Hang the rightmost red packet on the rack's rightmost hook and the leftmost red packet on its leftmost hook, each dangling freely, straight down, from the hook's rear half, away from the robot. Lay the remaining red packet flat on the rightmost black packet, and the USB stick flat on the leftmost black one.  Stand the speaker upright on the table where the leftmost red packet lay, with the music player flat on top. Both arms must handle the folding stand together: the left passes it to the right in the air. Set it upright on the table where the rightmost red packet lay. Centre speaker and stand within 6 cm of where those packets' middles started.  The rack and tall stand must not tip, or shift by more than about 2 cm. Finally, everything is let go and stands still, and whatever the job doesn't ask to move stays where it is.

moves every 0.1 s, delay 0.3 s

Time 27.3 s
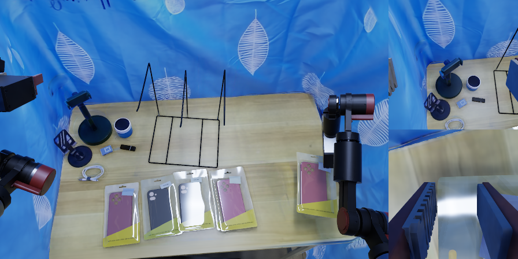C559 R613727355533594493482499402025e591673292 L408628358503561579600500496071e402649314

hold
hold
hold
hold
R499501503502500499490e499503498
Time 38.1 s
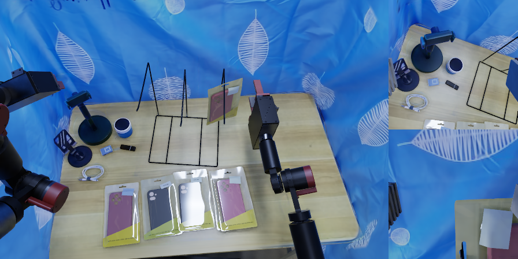C559 R546681393493503600498600497070e576695253 L412651364503577564590470532071e408662307

L510576492483473486500e515526474
L510578487483473488500e515525472
L510577481483473490500e515522471
L510574475484474493500e515520472
L510569472485476495500e514517473
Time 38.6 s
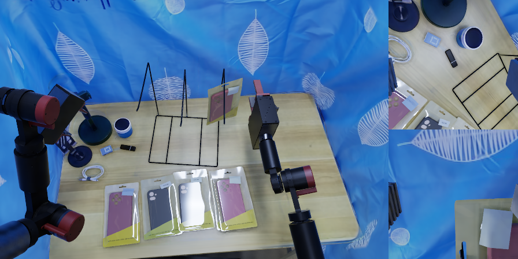C559 R546681393493503600498600497070e576695253 L417688363502592538552466578071e415676294

L510565470486478496500e513514474
L509556470488481498500e510512477
L509548470489483499500e509510479
L507538474491487499500e508507483
L505527481494491500500e506505488
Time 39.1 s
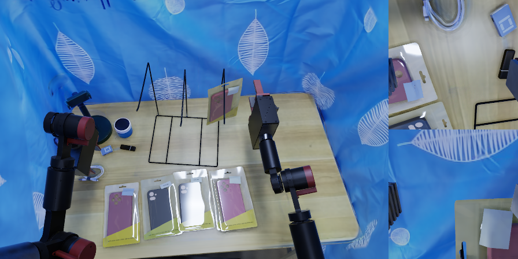C559 R546681393493503600498600497070e576695253 L421725350500599512507488599071e422685280

L503515489497495500500e503503493
L501506496e501501497
hold
hold
hold
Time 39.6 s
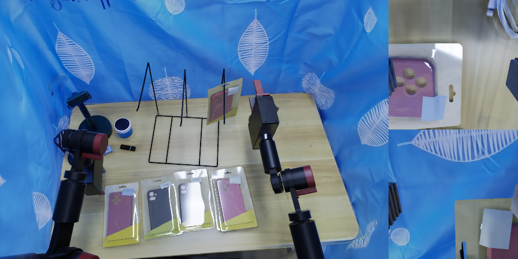C559 R546681393493503600498600497070e576695253 L423741339500600499488500599071e424688273

hold
L500506499500500500470
L500512499500500500470
L499514499500500500479
L498514499500499500492
L499514499
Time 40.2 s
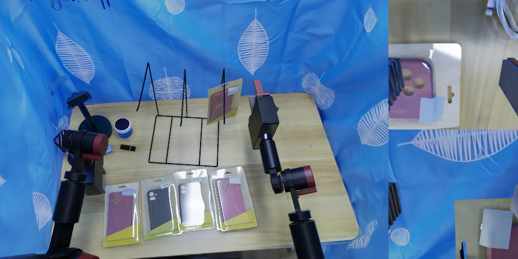C559 R546681393493503600498600497070e576695253 L424743339500600500488500599049e424689272

L499514499
L499509499
L500509499
L500512500
L500514500
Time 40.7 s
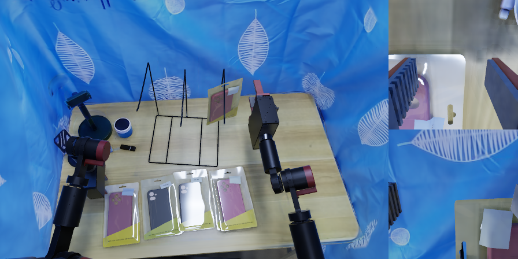C559 R546681393493503600498600497070e576695253 L423749339500600500488500599043e423690271

L500513500
L500506499499500500460
L500501500499500500460
L500501500500500500468
L500501499500500500474
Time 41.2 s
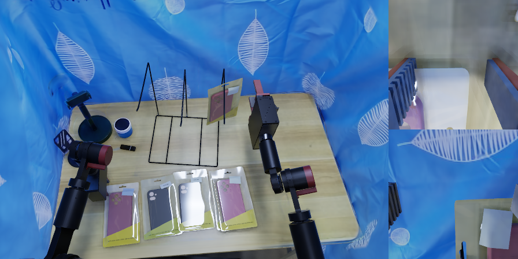C559 R546681393493503600498600497070e576695253 L423755339500600500488500599037e423691270

L500500499500500500476
L500500499500500500476
L500501499500500500476
L500494500
L501488501
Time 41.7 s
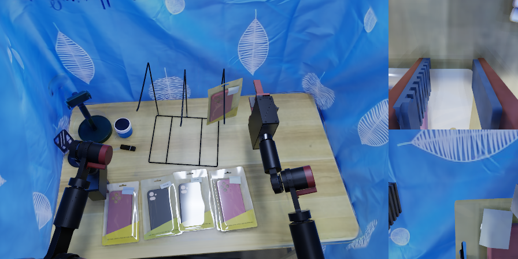C559 R546681393493503600498600497070e576695253 L423755340500600500488499599025e423690270

L501486501
L500486501
L501485502501501500490
L501486502
L501486501
L500486500
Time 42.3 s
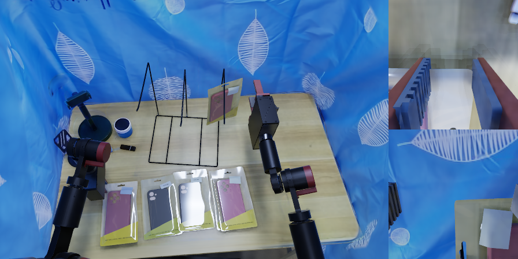C559 R546681393493503600498600497070e576695253 L423750338500600499487501599025e423690271

L500486501
L500486501
L500485501
L500490500
L500496500
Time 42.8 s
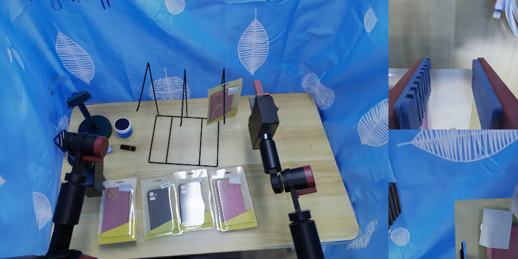C559 R546681393493503600498600497070e576695253 L423743339500600499488501599025e424689272

hold
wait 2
L503500504502502499490e500500500
L510498514507505495490e499502496
L520493526514509490490e499504492
L527485537522513487490e498506487
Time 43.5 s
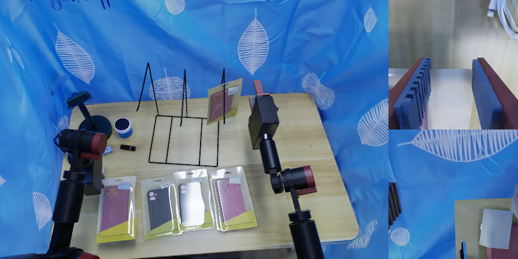C559 R546681393493503600498600497070e576695253 L423739339500600500488500599025e425689273

L532474542528514485490e498508483
L533459544532514485490e498508482
L530445542535513487490e498508482
L524433537537511488490e497507481
L516426528536508490490e498506482
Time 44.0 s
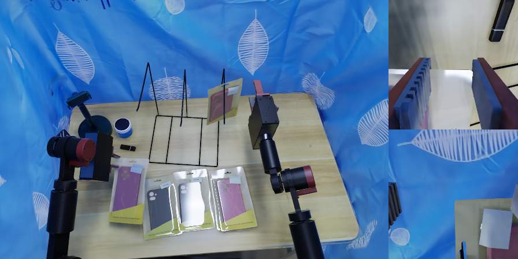C559 R546681393493503600498600497070e576695253 L440727359530587539508457590025e424691267

L509424519533505492490e498505483
L503431511528503494490e498504485
L499446505522501495490e498503488
L498468501513500497490e499502491
L499489500504500499490e500501497
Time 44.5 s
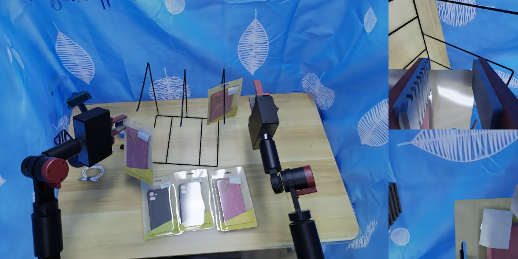C559 R546681393493503600498600497070e576695253 L448692373550546574506413549026e423694259

L500498500
hold
hold
hold
L501500503
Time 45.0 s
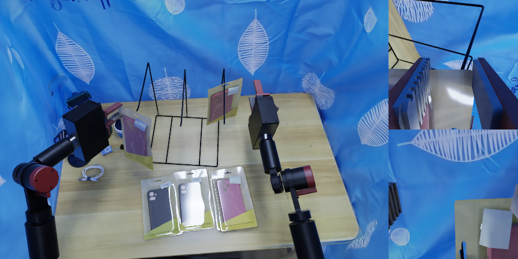C559 R546681393493503600498600497070e576695253 L447681374552531580503406535026e422695256

L503501505501499500490
L503502505
L502501504
L501501504
L499502504
L499501504
L500501504
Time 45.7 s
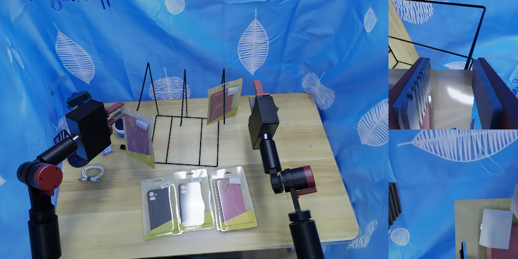C559 R546681393493503600498600497070e576695253 L448682376551531580503406534026e423695256

L499501503
L499501503
L500500503
L500500503
L500500503
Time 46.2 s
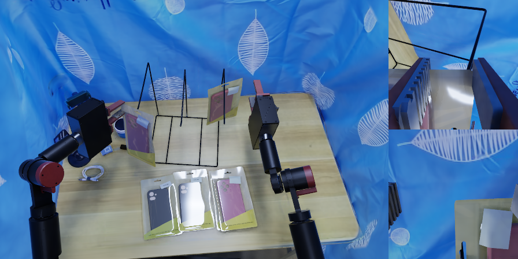C559 R546681393493503600498600497070e576695253 L448683377551531580503406535026e422695257

L500500502
L500500502
L500501502
L500501503
L500500503
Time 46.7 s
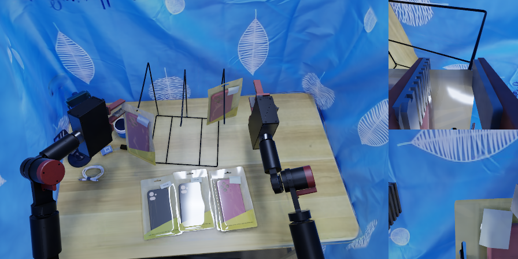C559 R546681393493503600498600497070e576695253 L448683379551531580503406534026e422694258

L500500502
L500501502
L500500502
L500499502
hold
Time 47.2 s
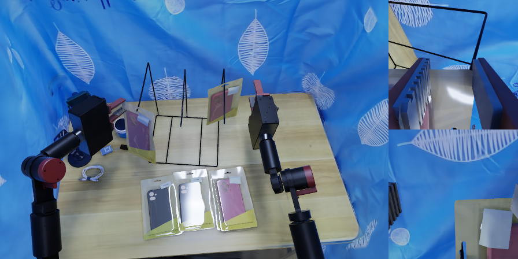C559 R546681393493503600498600497070e576695253 L449684380551531580503406534026e422694259

hold
hold
L501503505
L502506510
L501504507
L500500508502498500490
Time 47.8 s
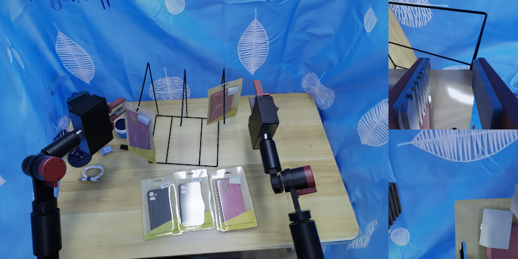C559 R546681393493503600498600497070e576695253 L449684381551531580503406534026e422694259

L500499513503497501490
L500500514504497501490
L500500514505497501490
L500499514505497501490
L500499514504497501490
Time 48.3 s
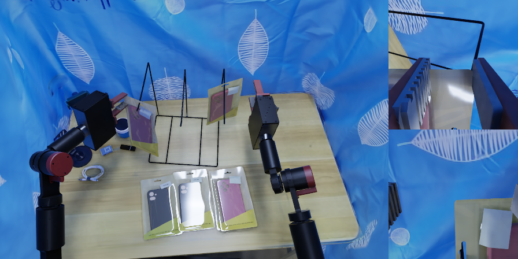C559 R546681393493503600498600497070e576695253 L449684387549528583502405531026e423693261

L500500510503498500490
L500499510503498500490
L500499513504497501490
L500499514505497501490
L500500514504497501490
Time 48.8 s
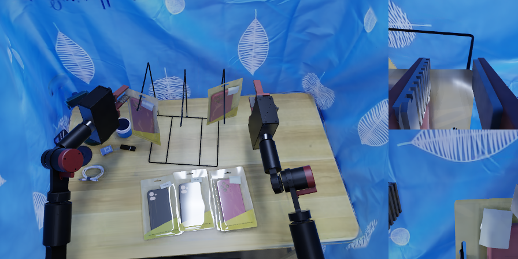C559 R546682393493503600498600497070e576695253 L449684393544522587501403524026e425693262

L500500514504497501490
L500499514505497501490
L500499509503498500490
L500499509503498500490
L500500513504497500490
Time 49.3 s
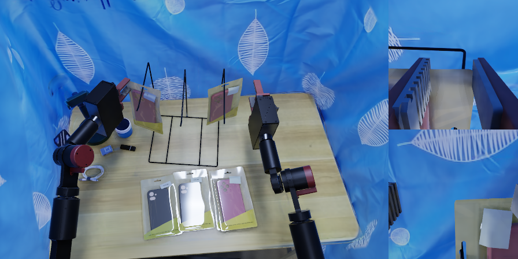C559 R546682393493503600498600497070e576695253 L449684402539514591501401515026e426691265

L500499514505497500490
L501500514504497500490
L501499514504497500490
L500499514505497500490
L500499509503498500490
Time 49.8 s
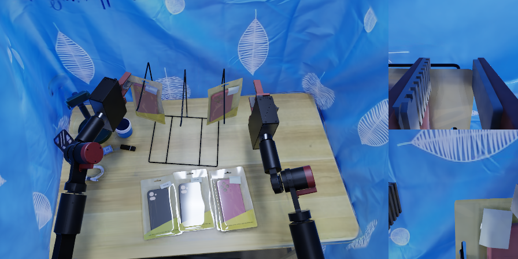C559 R546682393493503600498600497070e576695253 L450684407535508593500400509026e427690267

L500500503501499501520
L500500500500500500520
L500500500500500500515
hold
hold
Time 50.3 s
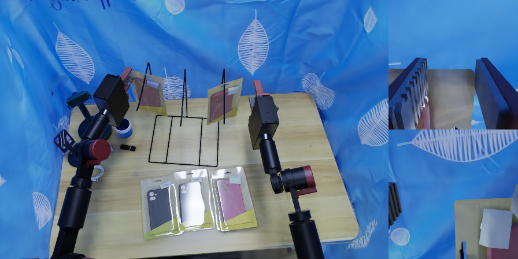C559 R546682393493503600498600497070e576695253 L450684412531504595500400504035e427689269

hold
hold
L495500496
L490500493
L490500493
L490501494
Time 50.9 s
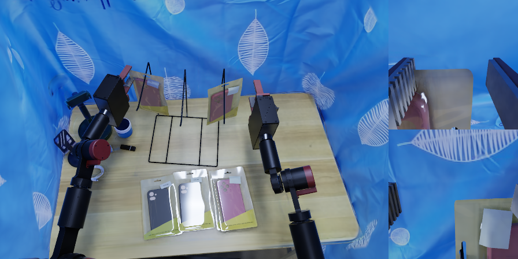C559 R546682393493503600498600497070e576695253 L450684412531504595500400504044e427689269

L491500494
L493500495
L493501495
L495501497
L494498496500500500526
